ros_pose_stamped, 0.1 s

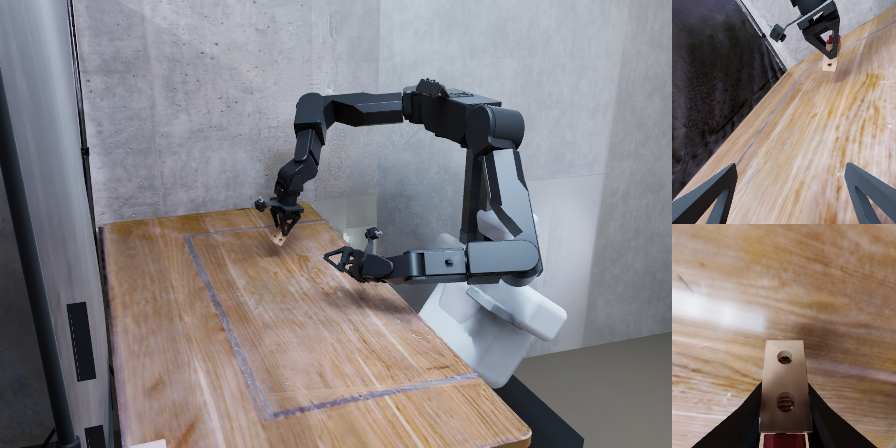R 496 -143 85, 15 -7 -99, 25 -96 11, 30. L 432 152 95, 61 -79 -7, -67 -46 -58, 79. Camera 978 1694 798, -31 -89 -34, -94 33 0
right_pose: {position: {x: 0.4959, y: -0.1430, z: 0.0852}, orientation: {x: 0.988, y: 0.128, z: 0.072, w: 0.046}}
right_gripper: {position: 0.0298}
left_pose: {position: {x: 0.4316, y: 0.1521, z: 0.0947}, orientation: {x: 0.526, y: -0.508, z: 0.675, w: 0.100}}
left_gripper: {position: 0.0790}

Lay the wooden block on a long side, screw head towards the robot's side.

right_pose: {position: {x: 0.4966, y: -0.1513, z: 0.0842}, orientation: {x: 0.983, y: 0.113, z: 0.138, w: 0.032}}
right_gripper: {position: 0.0000}
left_gripper: {position: 0.0803}
